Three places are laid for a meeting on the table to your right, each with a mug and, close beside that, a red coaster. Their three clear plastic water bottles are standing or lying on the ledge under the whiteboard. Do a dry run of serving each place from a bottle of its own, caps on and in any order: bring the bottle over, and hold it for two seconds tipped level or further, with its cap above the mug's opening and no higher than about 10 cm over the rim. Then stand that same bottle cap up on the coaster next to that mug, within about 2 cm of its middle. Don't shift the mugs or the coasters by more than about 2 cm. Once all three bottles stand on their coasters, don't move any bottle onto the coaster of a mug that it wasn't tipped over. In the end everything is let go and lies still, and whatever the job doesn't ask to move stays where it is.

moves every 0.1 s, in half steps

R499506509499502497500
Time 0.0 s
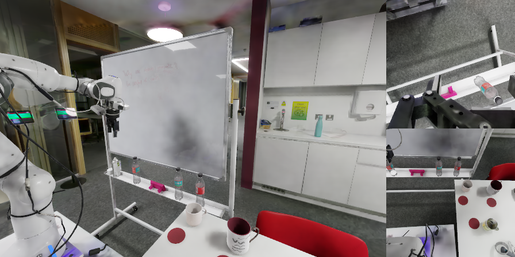C512 R376561482484598507430484570088e339497369

R498512515499502494500
R497530538497508486500
R496546559495512478500
R495558572493516474500
R493566578494516472500
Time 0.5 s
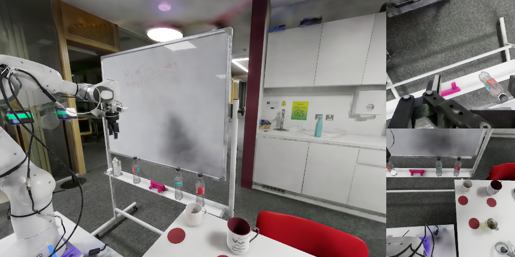C512 R374568490493600505432492573088e340496374

R497566581495518473500
R498564582498518473500
R500560580498518473500
R498558582501516472500
R497556583501516472500
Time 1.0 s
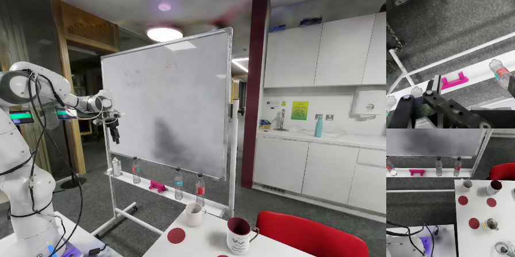C512 R372581503510599502439505579088e343496385

R496558585503516473500
R496560585504516474500
R495562587506516475500
R495564587508516476500
R493564587509514475500
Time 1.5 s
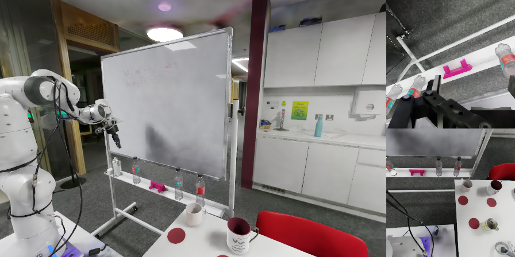C512 R371593515528596502448513584088e347497399

R489564585510514476500
R486566586510514476500
R485568585512514477500
R486568586515514476500
R486570586517512477500
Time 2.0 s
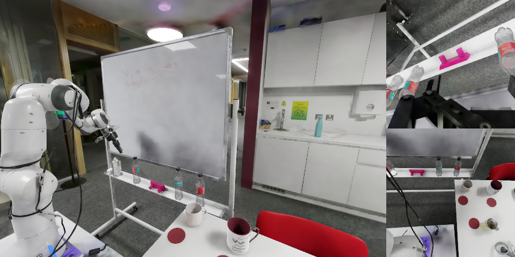C512 R369606527543590505457516589088e352503414

R486572583517512477500
R487572584517512477500
R490572581518512476500
R492572580519512474500
R493572576519512474500
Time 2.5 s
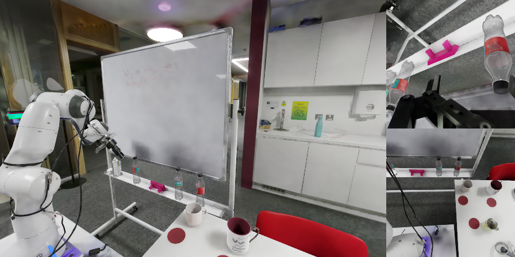C512 R365621540556582511463512592088e353511429

R494572574520512472500
R495570572520512472500
R494564570520512472500
R498546556515510479500
R501536550514508481500
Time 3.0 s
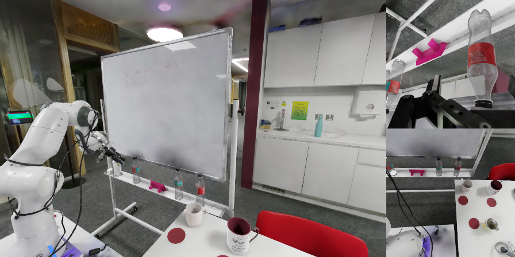C512 R362635549567572517469507595088e349523442

R505528545513508482500
R505522541513508482500
R504520535512506484500
R501516532511506486500
R504512528510504487500
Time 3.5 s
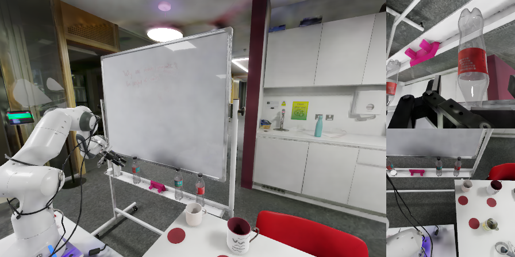C512 R362641554572566519472503596088e346530448

R506508525507504488500
R505506522507504488500
R505506522507504488500
R503506521507504488500
R506502518506504490500
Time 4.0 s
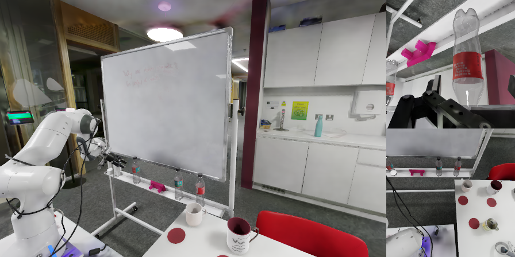C512 R361644557575563520473501596088e344534450

R506498513505502492500
R507492511504502493500
R508490510504502493500
R508488510504502493500
R507490507504502493500
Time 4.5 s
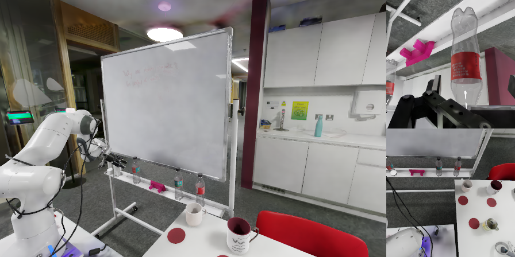C512 R362644558576562521473500596088e343535451

R506492506
R502496504
hold
hold
hold
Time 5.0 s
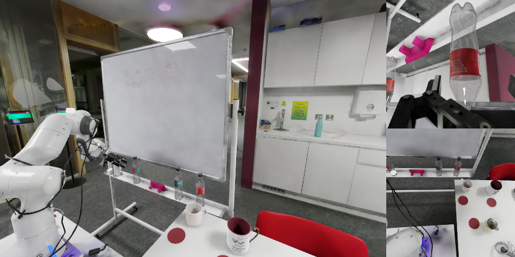C512 R362643558577560521474500597088e343536451

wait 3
R521514504
R542528508
R561542512
R569554517
R569562522500498507500
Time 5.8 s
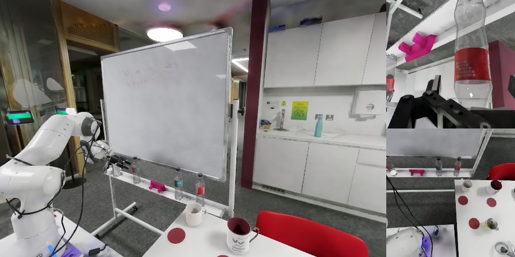C512 R371647559579558520475501597088e344538453

R567564525500498507500
R552554526500496507500
R537544523500496507500
R521532520500496507500
R509522515500496507500
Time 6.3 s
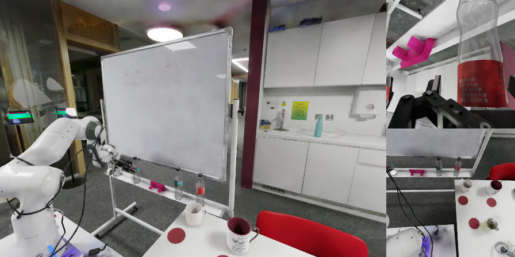C512 R381655561579558519476501597088e348544456

R501514513500496507460
R498510511500496507460
R496506510500496507460
R495506508500496507460
R494506506500496507460
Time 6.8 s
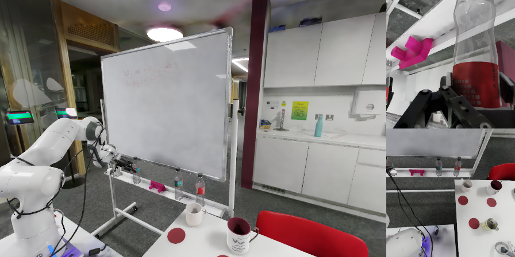C512 R381655562579558519476501597060e348545456

R494508506500496507460
R495508504499496506460
R495508504499496506460
R492490502499496506490
R490472501499496506490
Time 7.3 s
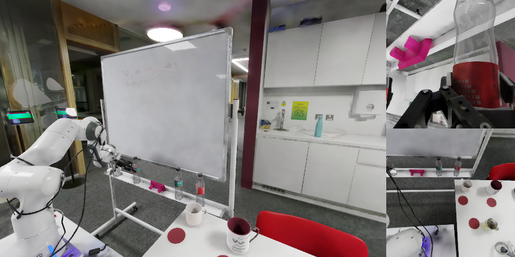C512 R381655562579558520476500597060e348544456

R481440478499496506490
R472410454497496505490
R464394433497498505490
R461390412495498504490
R470406413493500503490
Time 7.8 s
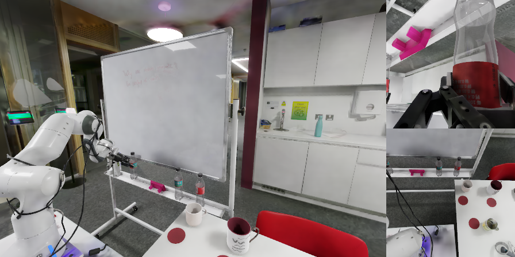C512 R375642560577559523474497596060e347535451

R478426418492500502490
R490452433493502500490
R496472446493502500490
R500484458493502500490
R501488465493502500490
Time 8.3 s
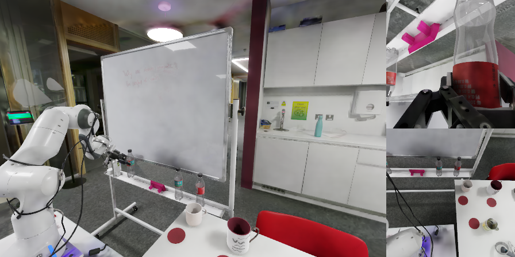C512 R373636554577560523473498596060e347526445

R500488469494502501490
R501486472
R501486475
R502488482
R502492489
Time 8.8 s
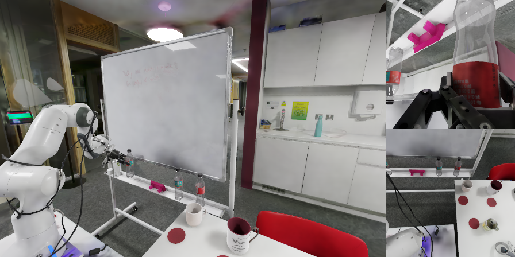C512 R373634551577561521474500596060e347524443

R500498496
hold
R501504503
R501504503
R500504504
R500504504
R500504504
R500504504
R500504504
R500504504
R500504504
R501502503
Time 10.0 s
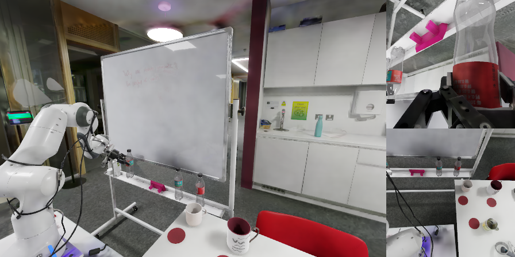C512 R373634550577561521474500596060e347524443

R522502483499508497490
R543500461499516494490
R561502444499522494490
R569502432500526496490
R571500424502526497490
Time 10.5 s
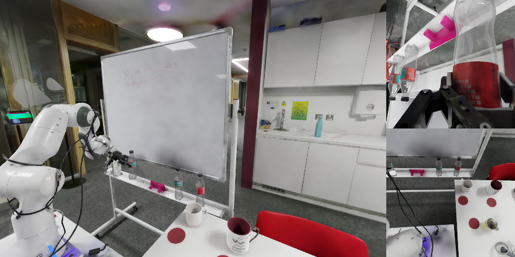C512 R382636543580559511484504599060e349524443

R571496420501526498490
R570490414503526499490
R569486413503526499490
R567484412504526500490
R567484412503528502490
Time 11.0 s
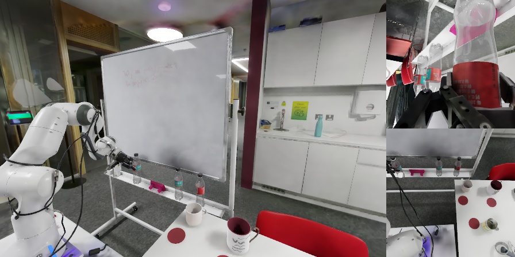C512 R395637530581559497500506600060e352521441

R565486411503528502490
R566486409502528504490
R566488409503526507490
R563488410503526507490
R562488412504526509490
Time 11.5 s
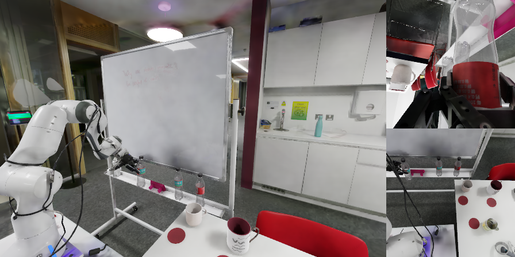C512 R408637516577561482517508598060e357518437

R560490412503526514490
R559492414504524517490
R557494416504522519490
R557494416507522523490
R556494417506522525490
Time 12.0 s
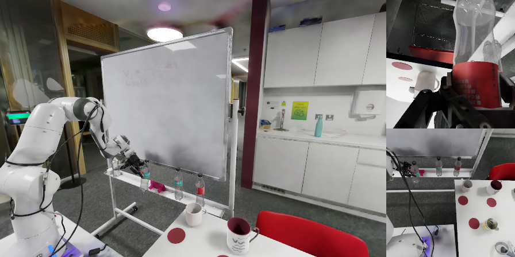C512 R420637501566568468533511594060e362514431

R555494416506520528490
R552494417508520529490
R551496419508520529490
R549496418509520531490
R548496416510520532490
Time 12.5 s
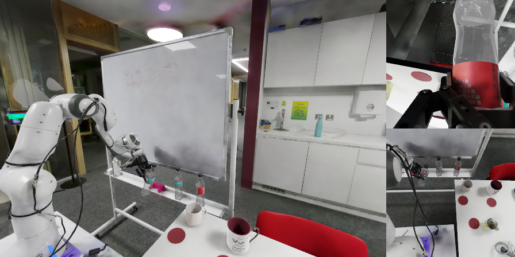C512 R431638486547578459545518587060e368511425

R546496418511518531490
R546494418512518529490
R545494417512518529490
R542494418514518530490
R542494418515518528490
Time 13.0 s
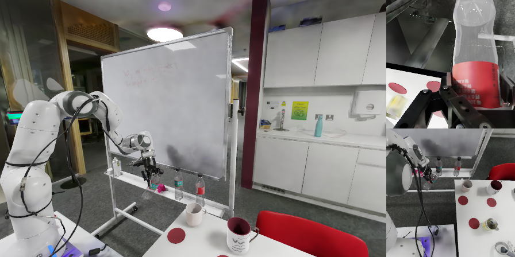C512 R441638470524587457553525581060e374509418

R542494418516518527490
R542494418516518527490
R540492417518518528490
R540492414519518526490
R540490414517518525490
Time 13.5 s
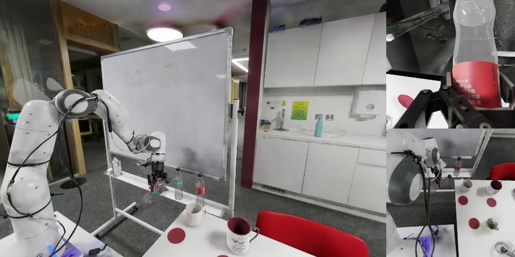C512 R449638454501593462557531576060e379508411

R538488413518516523490
R535488414518516523490
R534486412517518525490
R533482410517518525490
R533480410517518525490
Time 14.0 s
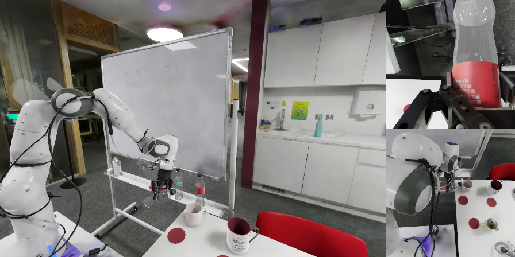C512 R456638438481595474559532574060e384507405

R536480412518518523490
R536482412518518523490
R536486412518518523490
R536490412518516523490
R536492412518516523490
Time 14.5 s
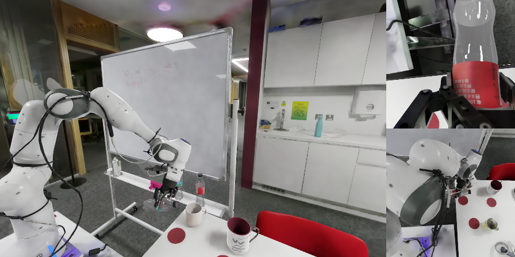C512 R461636420464593488562533572060e389508398

R536492412519518522490
R538492413519518522490
R536490412519518522490
R536490409521518520490
R536490409521516520490
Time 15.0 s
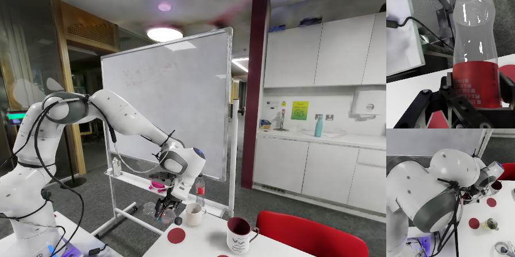C512 R465634403451587505564532570060e396512392

R534490408521516520490
R532490407522518518490
R532490407522518518490
R532490404522518518490
R530490403521518515490
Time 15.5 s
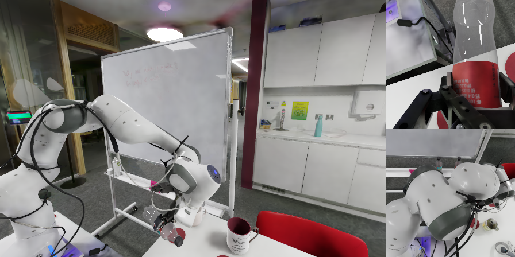C512 R468632386443578524568529568060e405518384

R530492408519516514490
R525494430514512511490
R521494440513510510490
R519494451509510508490
R517494454506510509490
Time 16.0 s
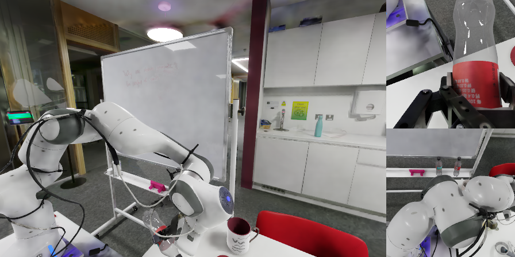C512 R470631375440571537570525566060e411525376

R516494456505508508490
R514494459505508508490
R512494465504506505490
R511496467502506504490
R510496469502506504490
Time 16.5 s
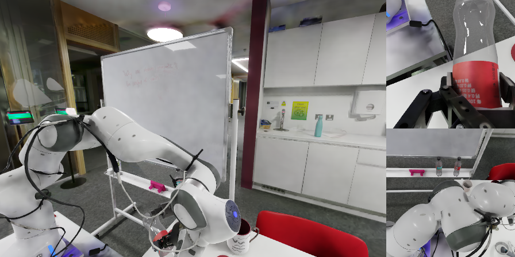C512 R472631369439568542572523566060e414529372

R507494469501506506490
R507494469501506506490
R509496475500506504490
R507498481498506503490
R507498485
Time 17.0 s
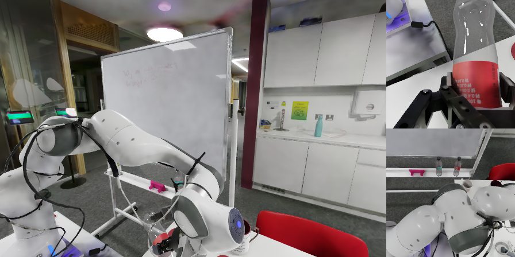C512 R472630367439566545572523565060e415531370

R506496487
R505496489
R503496488
R504498490
R501500494
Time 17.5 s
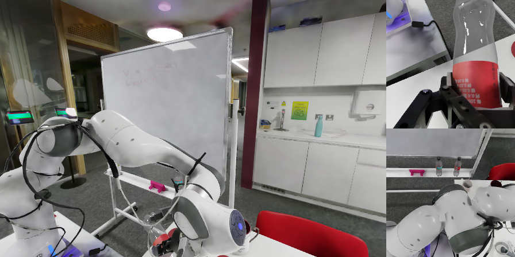C512 R472630365439566545573523564060e415532370

hold
hold
hold
hold
hold
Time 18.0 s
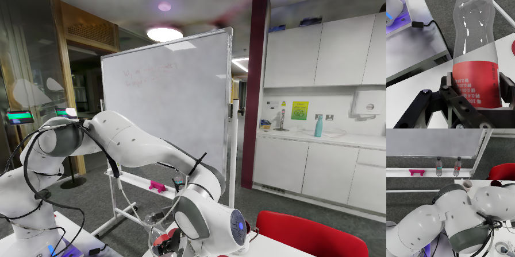C512 R473630365439566544573525564060e416532370

hold
hold
hold
hold
hold
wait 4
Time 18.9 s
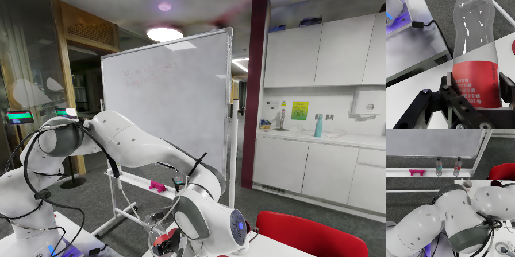C512 R473630365439566544573525563060e416532370

hold
hold
hold
hold
hold
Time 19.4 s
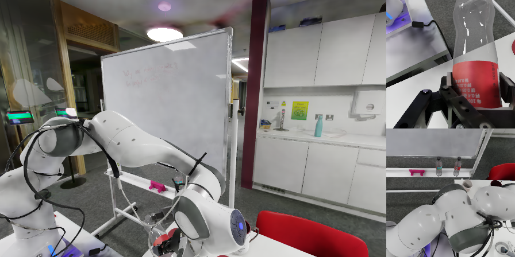C512 R473630365439566544573525563060e416532370

hold
hold
hold
hold
hold
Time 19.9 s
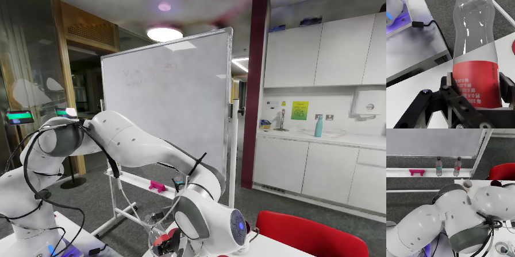C512 R473630365439566544573525563060e415531371

R500492500490498494490
R498486499481498488490
R497478498466496479490
R492470495456494472490
R483464497449494468490
R478462498447494467490
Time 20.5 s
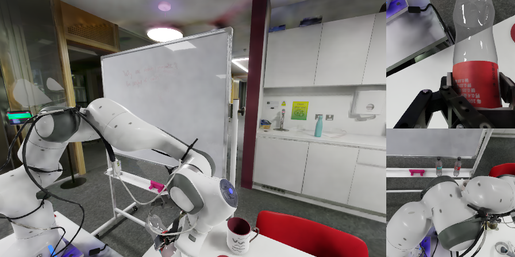C512 R475626365448580529575528560060e408522376

R473464497448494465490
R471470494451494465490
R472474492452494463490
R473476490452494463490
R476476492453494461490
